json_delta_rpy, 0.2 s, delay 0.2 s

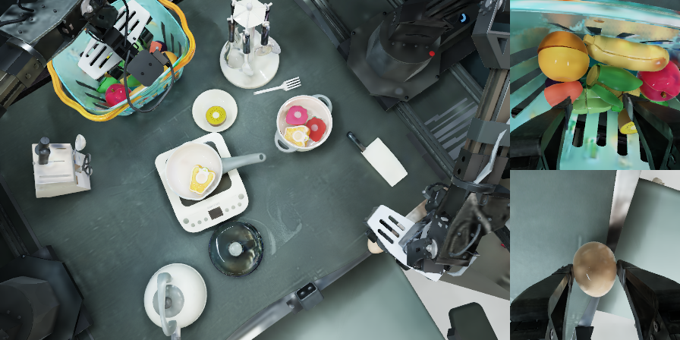R -298 -181 42, 3 -1 -100, -98 -21 -2, 41. L 292 12 85, 7 -11 -99, -24 96 -12, 53. Camera -123 13 716, 13 -10 -99, -58 -81 1

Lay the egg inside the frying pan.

{"right": {"position": {"x": -1.1, "y": 0.5, "z": 0.2}, "grip": 0.41}, "left": {"grip": 0.87}}
